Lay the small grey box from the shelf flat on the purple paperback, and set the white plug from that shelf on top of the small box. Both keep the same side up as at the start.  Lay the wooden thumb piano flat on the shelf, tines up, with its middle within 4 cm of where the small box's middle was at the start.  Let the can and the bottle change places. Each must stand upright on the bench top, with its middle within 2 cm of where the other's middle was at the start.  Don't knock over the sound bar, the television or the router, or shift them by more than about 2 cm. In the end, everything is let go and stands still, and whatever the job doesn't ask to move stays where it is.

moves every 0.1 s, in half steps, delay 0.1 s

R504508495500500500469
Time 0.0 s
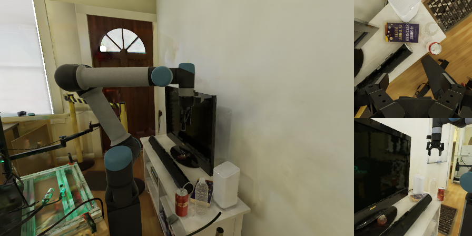C514 R513571454500600499469499405085

R507516491502500499469
R515540477502502499469
R522562465
R536594446502502501478
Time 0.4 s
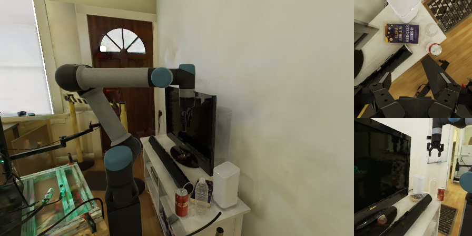C514 R514573452500600500469500405062

R547622430501502502492
R555648416499504502500
R562666405
R563672402
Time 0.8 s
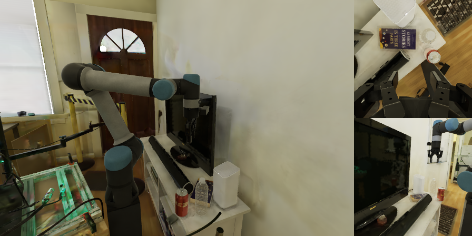C514 R520587444500600500468500405054

R561672401499504502500
R554654411
R545638421
R533606441502504501500
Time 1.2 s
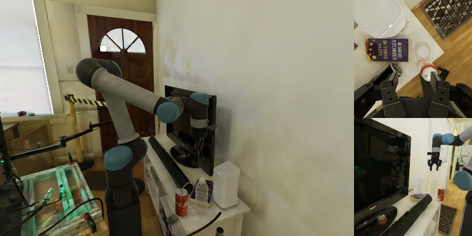C514 R528607432500600499466500406054

R523582455
R512554472
R505534483
R500520492
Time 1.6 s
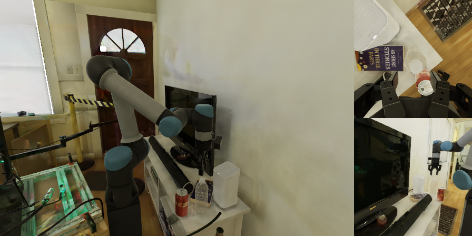C514 R532615427501600500465500406054

R497512497
R496508499
R496508501
R496506501
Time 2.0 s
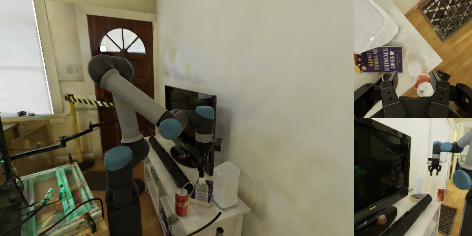C514 R532616427501600500465500406054

R498504501
hold
hold
hold
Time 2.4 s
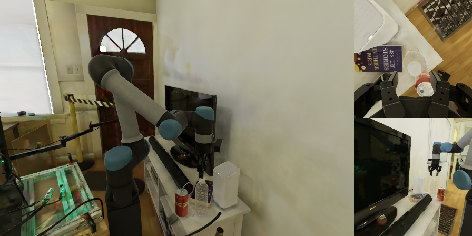C514 R531617427500600500465500406054

hold
R500508500
R500516500
R500536500
R500556500
R500558500
R500554500
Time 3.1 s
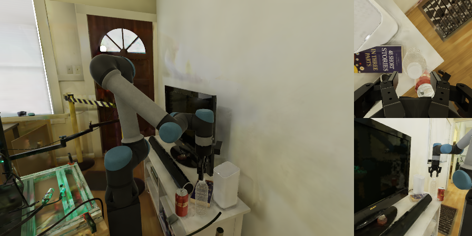C514 R531622427500600500465500406054

R498538499
R500524500
R500512500
R501506498
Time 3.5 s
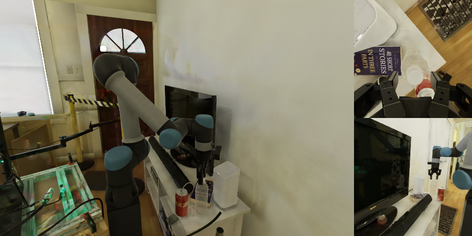C514 R531626427500600500465500406054

hold
hold
hold
hold
R500500500500500500460
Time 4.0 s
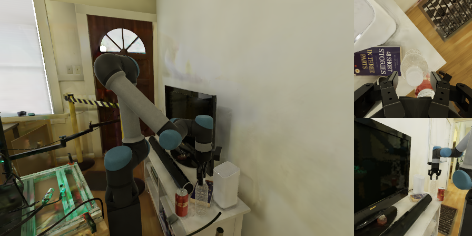C514 R531626427500600500465500406054

R500498500500500500460
R500498500500500500460
hold
R500498500500500500460
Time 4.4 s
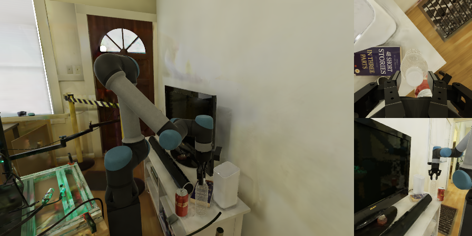C514 R531626427500600500465500406031

R500498500500500500469
R500488500500500500472
R500476500500500500473
R502446501500500500473
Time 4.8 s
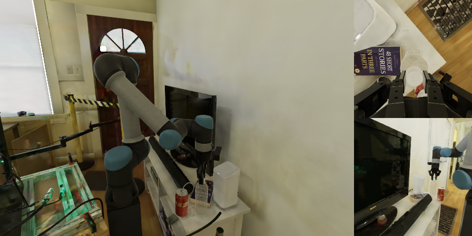C514 R531626427500600500465500406027

R502418501
R502416515
R502420530
R502442565
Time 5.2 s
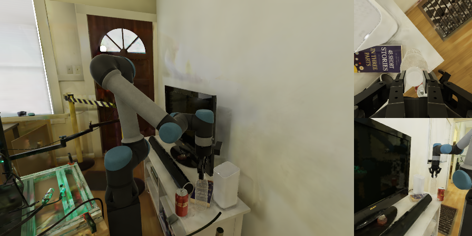C514 R531618427500600500465500406027

R504462597
R505478614
R505488622
R504510603
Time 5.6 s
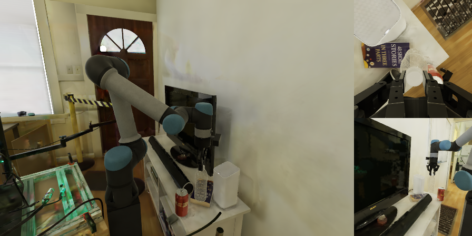C514 R531613437500600500465500406027

R502528582
R503536555
R503540532
R501532519
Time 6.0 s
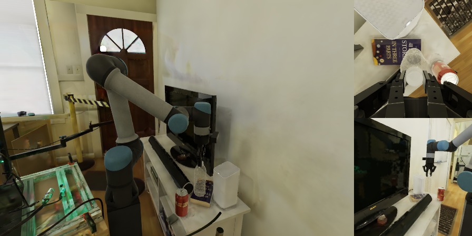C514 R532616447500600500465500406027

R499522510
R498514506
R499508504
R499506504500500500527
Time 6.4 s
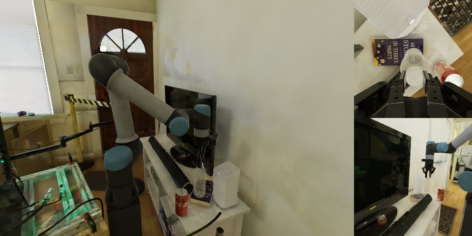C514 R532618448500600500465500406027

R499504504500500500527
R499502504500500500527
R499502502500500500527
R499500502500500500527
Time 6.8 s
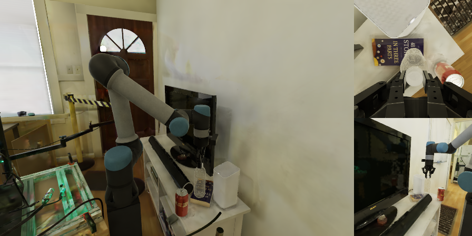C514 R532619449500600500465500406035

R500500500500500500512
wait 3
R501488498
R501476498
R495454495500498500531
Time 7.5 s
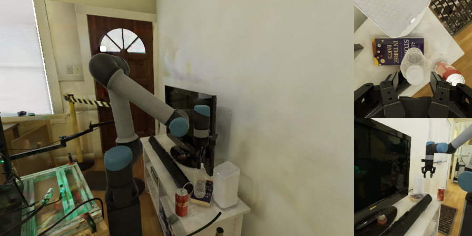C514 R532619449500600500465500406054

R491434489500496500531
R466440465498492499531
R444452442498488499531
R409468412498482499522
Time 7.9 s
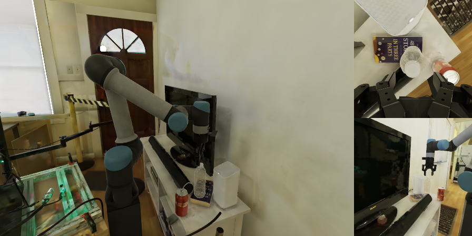C514 R529612447500600500467500406077

R380482387500476500508
R375506383500474500500
R380526389500476500500
R408570416500482500500
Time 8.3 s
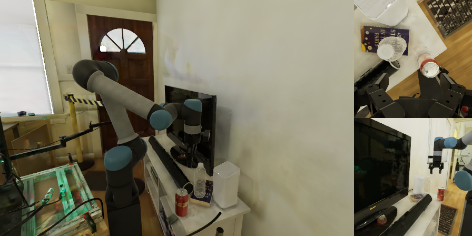C514 R516611433500600500476500403085

R432608439500486500500
R458632463500492500500
R477644479
R486622490
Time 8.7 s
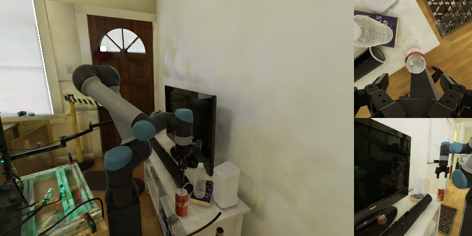C514 R508624427500600500482500402085

R493598494
R495564496
R497538497
R499520498
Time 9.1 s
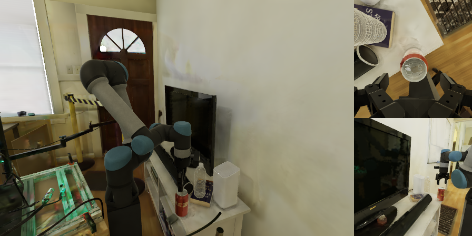C514 R507635426500600500482500402085

R499510498
R501504498
hold
hold
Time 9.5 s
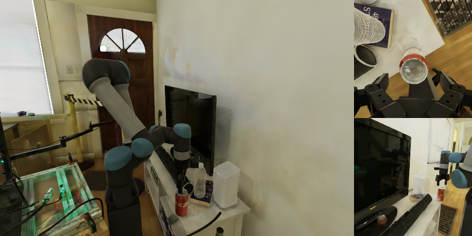C514 R507636426500600500482500402085

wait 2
R500506500
R500514500
R501536502
R501556502
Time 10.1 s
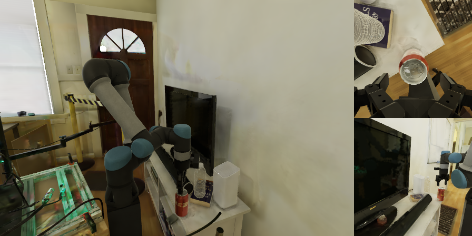C514 R507637426500600500482500402085

R501572502
R499580502
R499570504
R497556503
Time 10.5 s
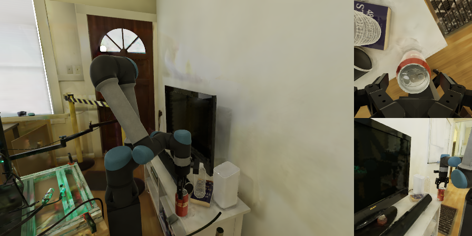C514 R507646426500600500482500402085

R497538503
R499522504
R499512504
R499506502
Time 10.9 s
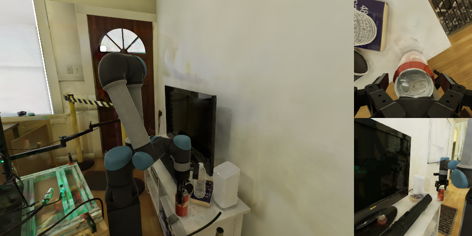C514 R507650426500600500482500402085

hold
hold
hold
hold
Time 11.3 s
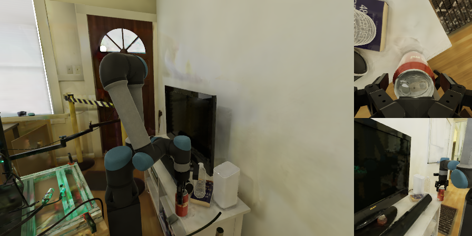C514 R507651426500600500482500402085

R499500502500500500460
R499498502500500500460
R500498500500500500460
hold
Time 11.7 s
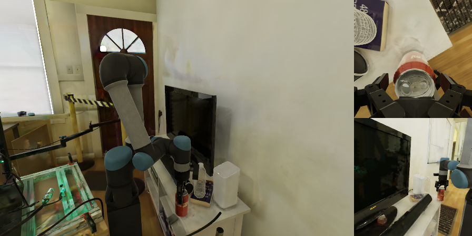C514 R507651426499600500482500402076

R500498500500500500460
R500498500500500500460
R500490500500500500460
R502482501500500500460
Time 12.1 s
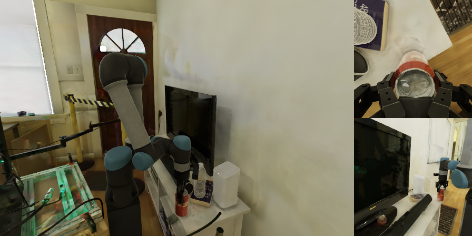C514 R507650426499600500482500402060

R507466496501508498460
R515452492501514498490
R532456484501534498490
R544466475500550500490
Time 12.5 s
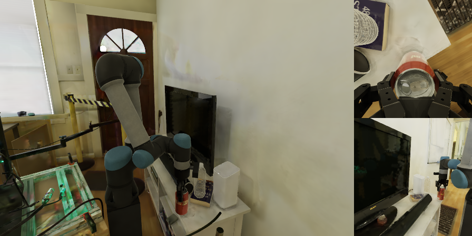C514 R508647426500600500478500402060

R566478473500574500490
R580486473500592500490
R592492484500604500490
R601496497500612500490
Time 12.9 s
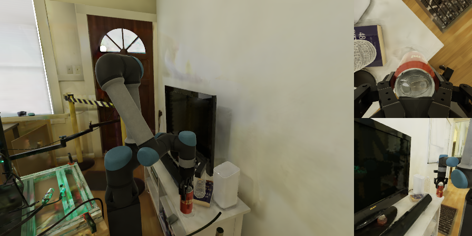C514 R515644423500600500449500414060

R596500513500606500490
R591502524500598500490
R573516527500578500490
R557532525498560499490
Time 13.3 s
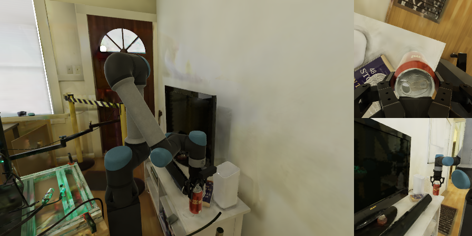C514 R526644425499600500418500443060

R539538517498540499490
R524540511498524499490
R515530504501512498490
R510520501
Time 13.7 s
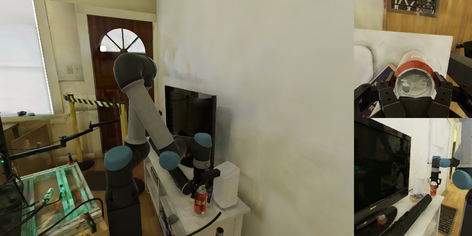C514 R530648427499600500410499457060

R506510500
R504506499
R502504499500500500525
R501502498500500500525
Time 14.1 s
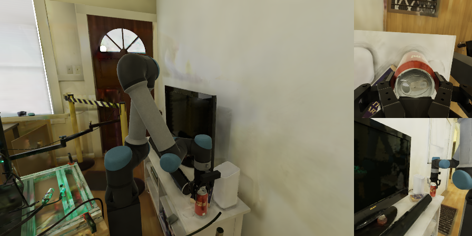C514 R531650427500600500409500458060

R501500498500500500525
R501500498500500500525
R500498500500500500525
R500498500500500500511
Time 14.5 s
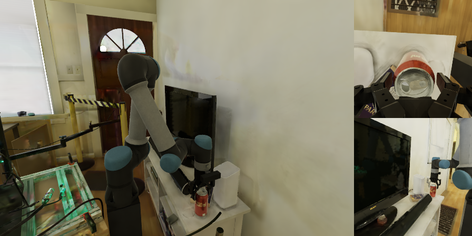C514 R531650427500600500409500458079

hold
hold
R500486500
R500474500
R500438500
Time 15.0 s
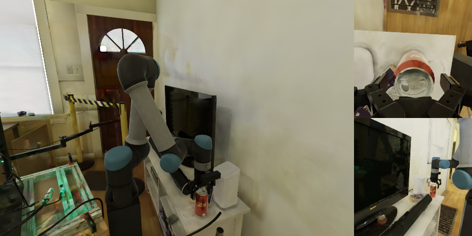C514 R531649427500600500409500458085

R502406501
R502360499
R502322499
R500306506500498500500
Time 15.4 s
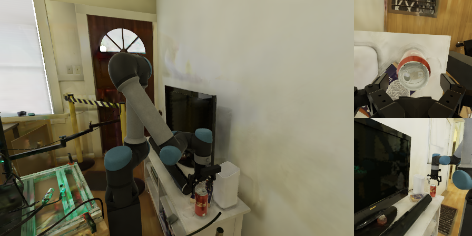C514 R531637427500600500409500458085

R500300515500494500500
R500334546500480500469
R500366575500466500469
R501412606500452500469
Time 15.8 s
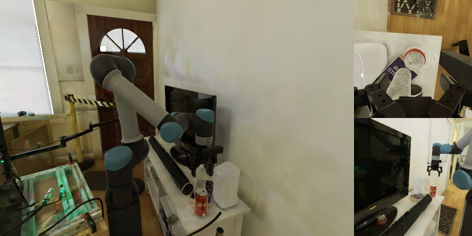C514 R531615430499600500411500454085

R504446626498442499490
R503470615498446499478
R503486599499454498492
R502494567500470500500
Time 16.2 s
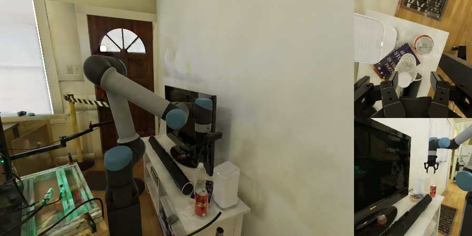C514 R532609443500600500423500436054

R501498542500482500500
R502498523500490500500
R501498513
R502500507
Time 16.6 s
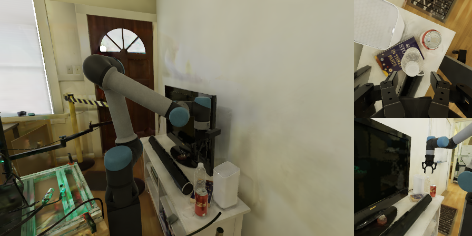C514 R532609448500600500428500431054

R501500504
hold
hold
hold
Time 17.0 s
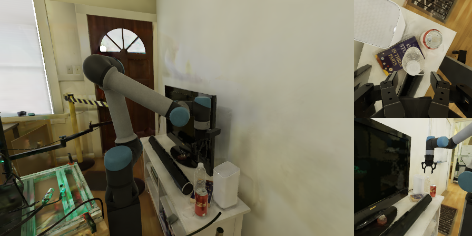C514 R532609449500600500429500430054

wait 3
R502508501
R502518501
R502540501
R502560501
R500564500
R498560501
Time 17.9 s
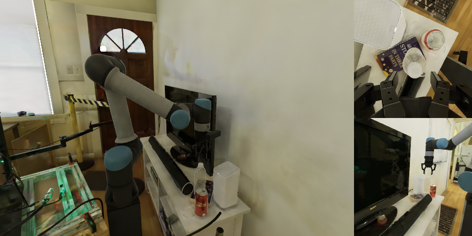C514 R533613449500600500429500430054

R498544501
R496528501
R496516501
R496510501
